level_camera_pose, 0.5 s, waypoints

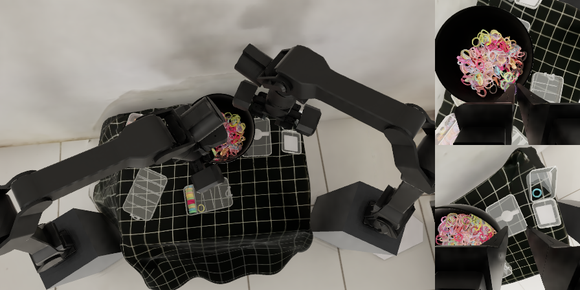R 126 722 264, 0 100 1, 92 1 -40, 25. L -29 721 185, 33 93 15, 40 1 -92, 2. Camera 829, 0 96 27, 100 0 0
R532681316500600501592501460025 L493680296533593515540501408002

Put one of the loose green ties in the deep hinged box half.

R523677313499600500591501459025 L486679294530594518550501413000
